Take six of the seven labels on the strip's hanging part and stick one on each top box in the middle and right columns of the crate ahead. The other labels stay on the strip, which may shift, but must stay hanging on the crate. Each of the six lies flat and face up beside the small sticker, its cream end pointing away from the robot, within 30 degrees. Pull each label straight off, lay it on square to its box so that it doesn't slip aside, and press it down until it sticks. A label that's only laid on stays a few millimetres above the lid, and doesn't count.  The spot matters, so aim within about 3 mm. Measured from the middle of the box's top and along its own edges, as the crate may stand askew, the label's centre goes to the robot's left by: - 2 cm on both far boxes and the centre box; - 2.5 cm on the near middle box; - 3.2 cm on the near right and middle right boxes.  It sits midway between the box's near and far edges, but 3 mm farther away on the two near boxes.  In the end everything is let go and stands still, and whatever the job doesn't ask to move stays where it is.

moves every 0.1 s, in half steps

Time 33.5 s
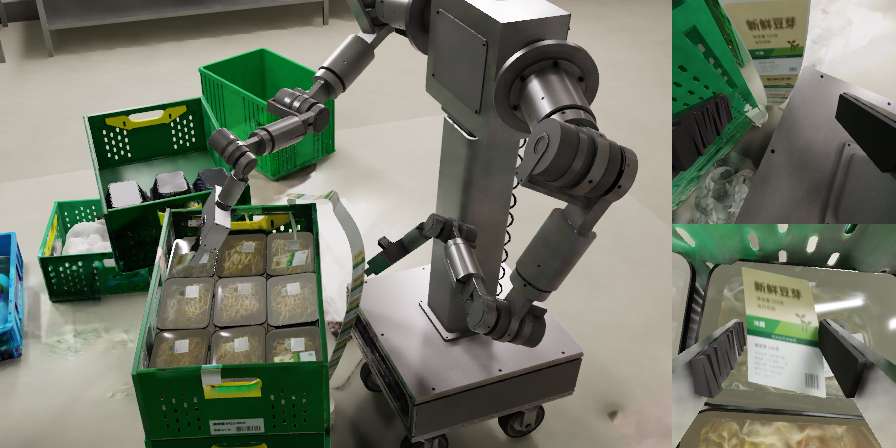C535 R410799637450586496489499599053e487736710 L530826661461578549573494568076e581771545

R500500500500500500515
hold
hold
R494492500
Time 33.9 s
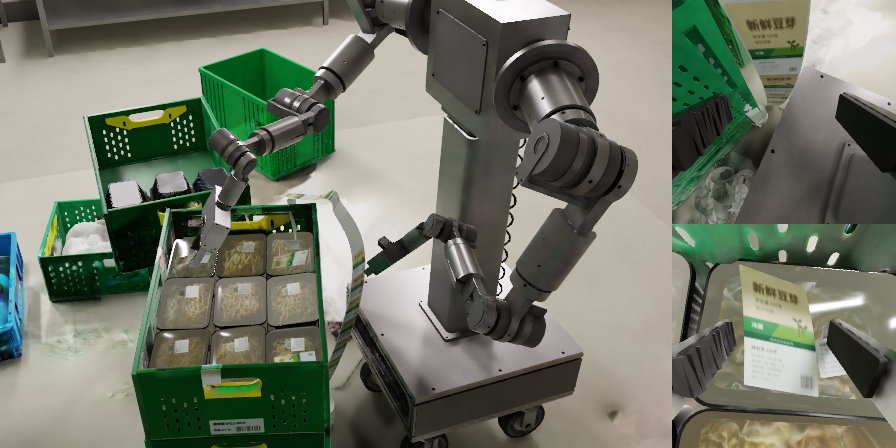C535 R410799637450587496489498599068e487735710 L530826661461578549573494568076e581771545

R487482500
R486480497
R486480497
R492488499
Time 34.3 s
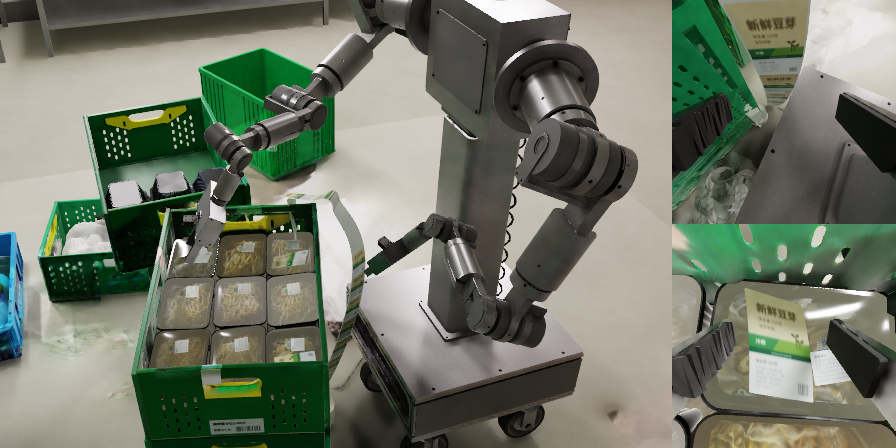C535 R407795636450587496489498599068e485733710 L530826661461578549573494568076e581771545

hold
hold
hold
R501500498500498500494 L494500506501498498500
R501500498500498500494 L487500512501496498500
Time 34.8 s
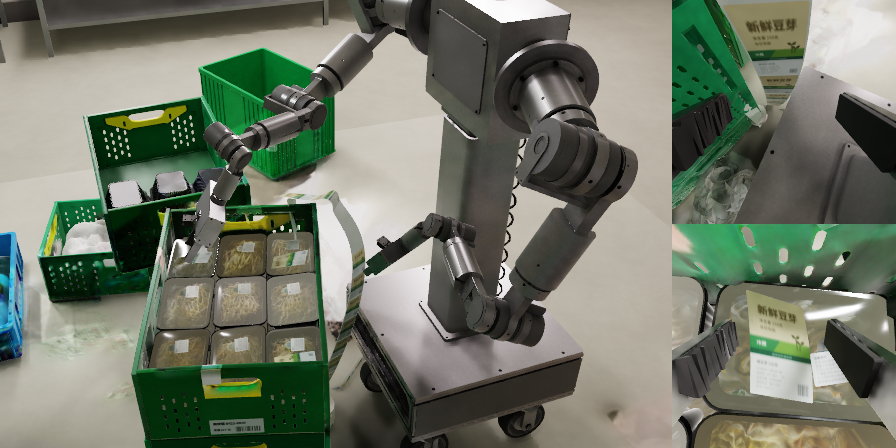C535 R407795636450587496488498599064e485733710 L529826662461578549573494568076e581771547

R501500498500500500489 L472500526503490499500
R501500498500500500489 L458502536503484499500
R501506498500500500489 L460500535501488498500
R502514501500500500489 L465500532501492498500
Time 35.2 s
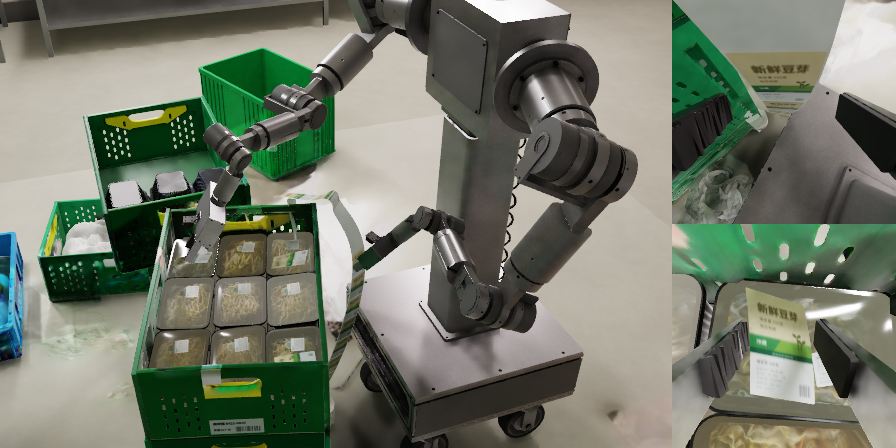C535 R407796636450587496489498599048e485733709 L522827668458578546567492574076e579770555

R502518501500500500489 L474500525502494501494
R502522501500500500489 L484500515500498500494
R500518500500500500491 L494500506500500500489
R500516500500500500494 L497498501500500500489
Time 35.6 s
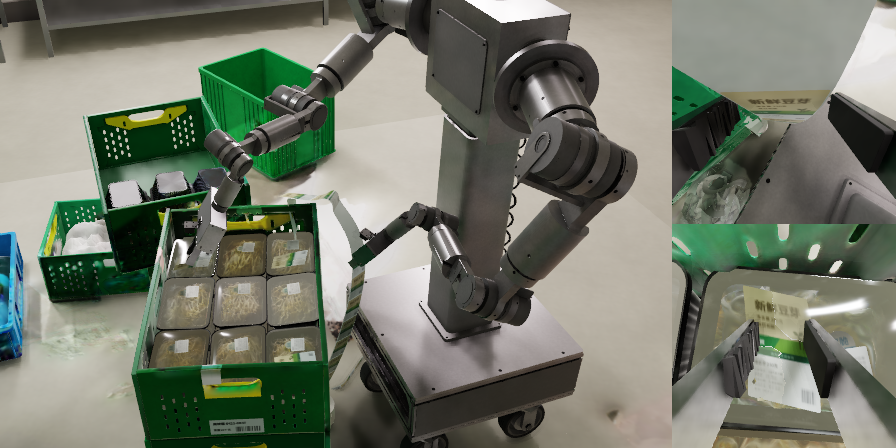C535 R407800636450587496489498599033e485733710 L518827671457578546565492575065e577768560

R501508498 L500500500500500500489
L500500500500500500489
L500500500500500500489
L500500500500500500490
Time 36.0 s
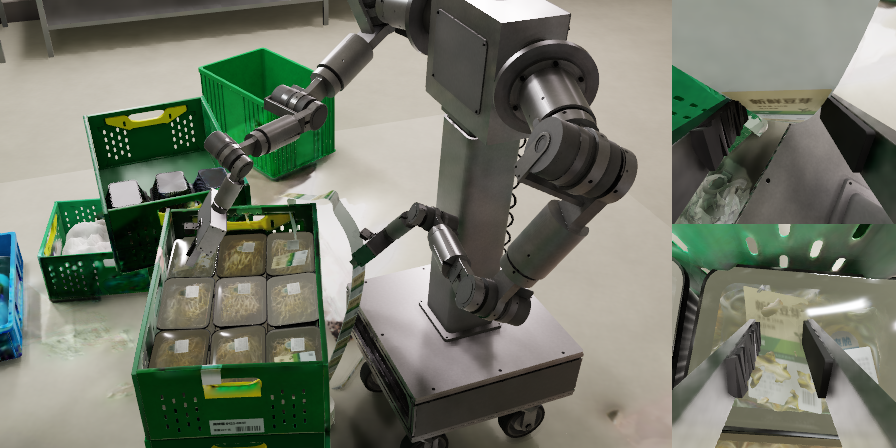C535 R407801636450587496489498599031e485733709 L518827671457578545565492575053e577768560

L500500500500500500491
L500500500500500500494
L500500500500500500494
L500500500500500500504
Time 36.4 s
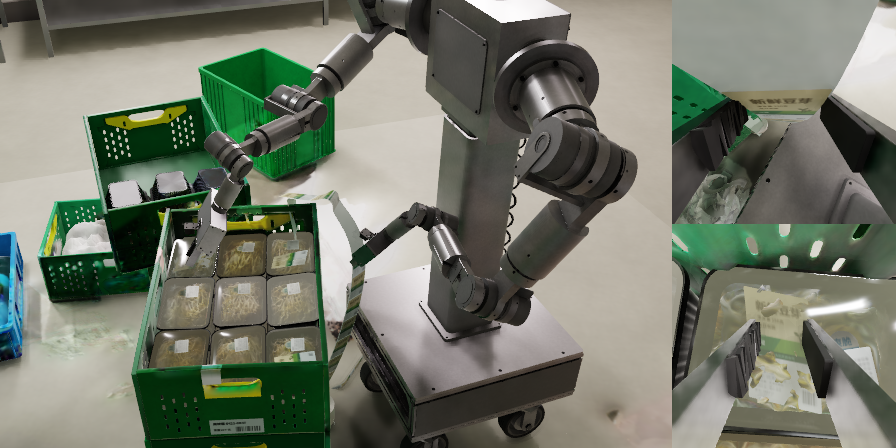C535 R407801636450587496489498599031e485733709 L518827671457578545565492575053e577768560

hold
R506486500 L512500489
R512472502 L522502480
R525444500500496500500 L529500472501496496500
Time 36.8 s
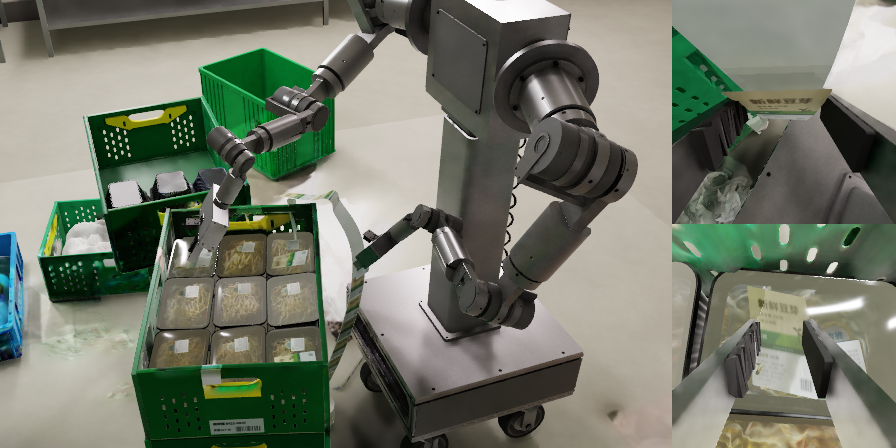C535 R410796636450587496488498599030e486735710 L522826668457578545565492576053e579770557

R536418500500492500500 L534494465502494494500
R551422495498472499540 L517470464507484486500
R565432491498452499540 L502448465514474478500
R568446494500444500520 L497432461518466473500
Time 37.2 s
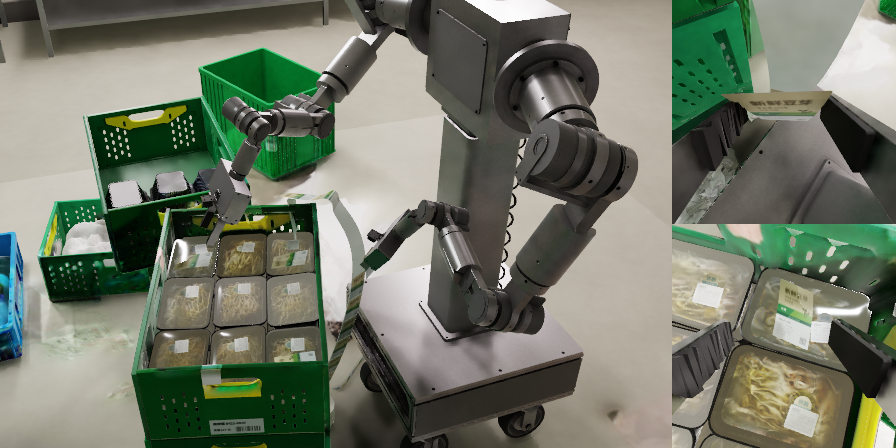C535 R422779635454587482462499592073e490743715 L525818660460580545550478584053e583771552

R568456494499440502506 L497422454518462466500
R568458494499440502500 L496418456520462467500
R568456494500440500500 L495418456520460469500e526508518
R566456494498440499500 L493420453520460467500e525506526
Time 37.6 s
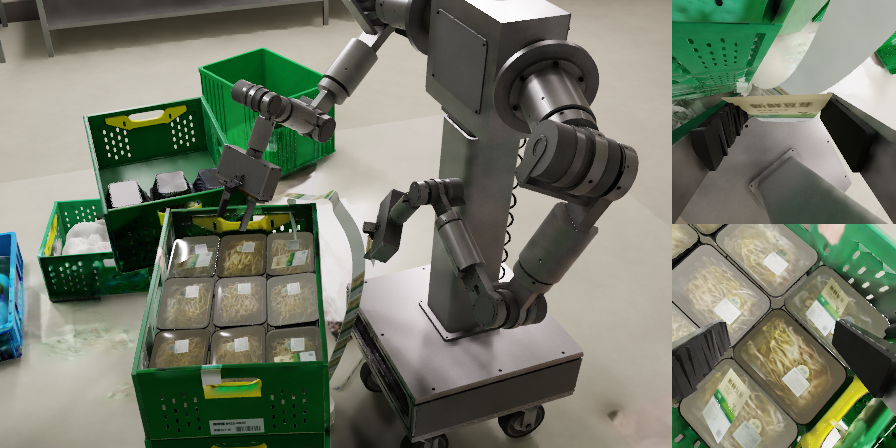C535 R436770633465587464427499568076e491749721 L524803650467583545519459589053e586772553

R566456494498440499500e493502508 L495420456523460466500
R566454494500438500500e492494499 L486424450520460467500
R567454490500438500500 L480428448520462467500
R567454492500440500500 L472430448520462467500e489494543
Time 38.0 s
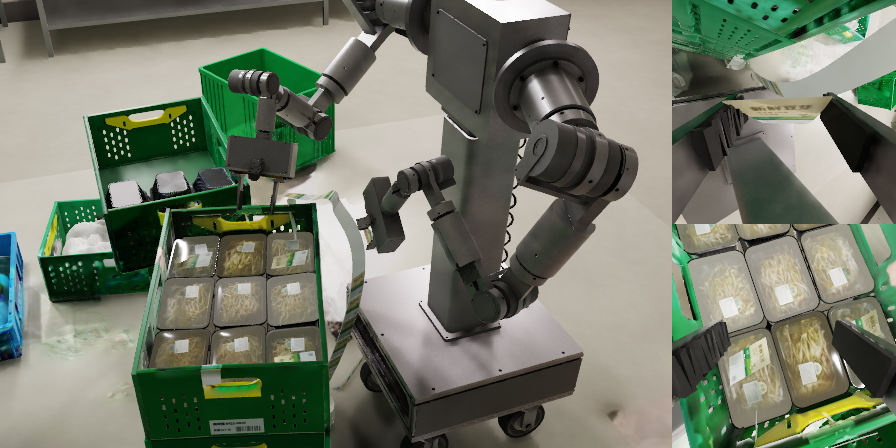C535 R454759631490587451402500519076e487747721 L521784637476583550474445579053e585772559

R566452494498440499500 L465432443520460467500e481490546
R560456494498446499500 L463436444522460468500
R553462493499452502500 L459438443520460467500
R536474496499466502500 L458440440520460467500
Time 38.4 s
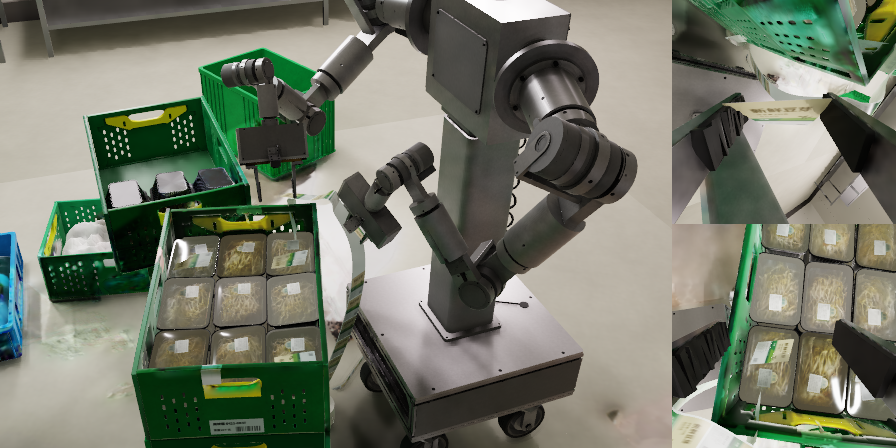C535 R467751630510587451402500480076e484742718 L513771624481581556437446557053e578768566

R520484497500480500500 L455440442520460469500
R509492499500492500500 L448446450520458467500
Re511500493 L441452458523458466500e438472495
Re513502492 L431468473523458464500e445474489
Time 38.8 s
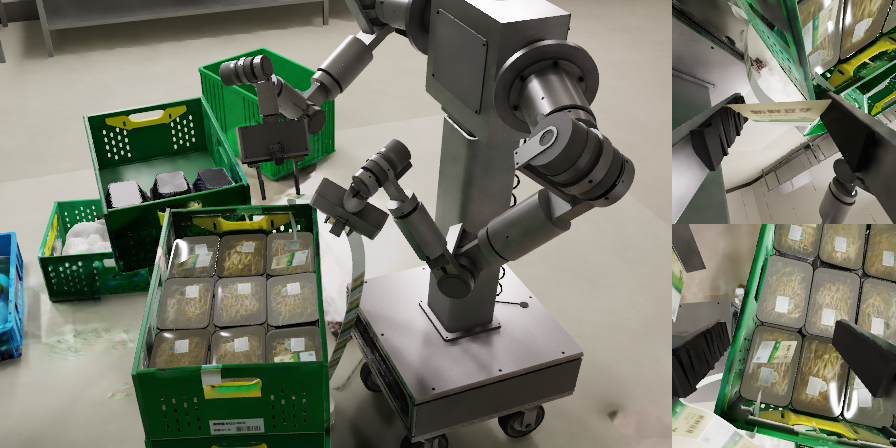C535 R469749630513587452403500474076e484740717 L503761615483576563413458528053e567763568

L421484485522456463500
L415496501521458465500
L412506515521460465500
L421510519518466468500e467480491
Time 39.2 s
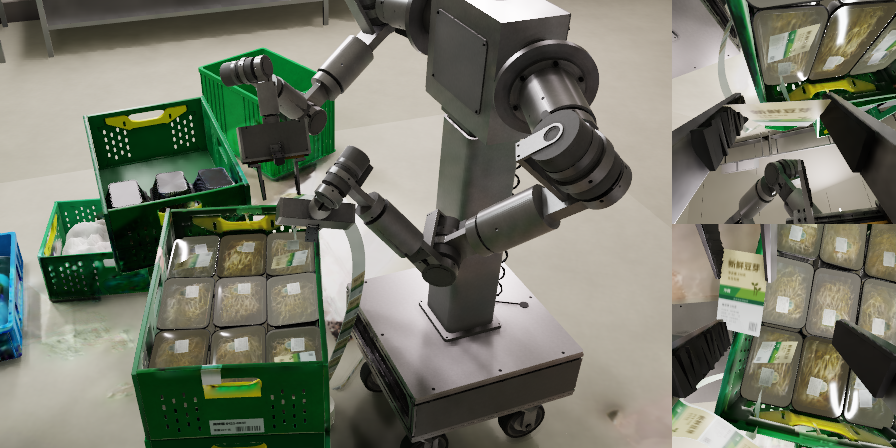C535 R469749630513587452403500474076e484740717 L482760615482569570402487488053e558757571

L429510519514470473500e471484479
L452510509509478482500
L473506505506488489500
Re511500493 L486502504504496495500
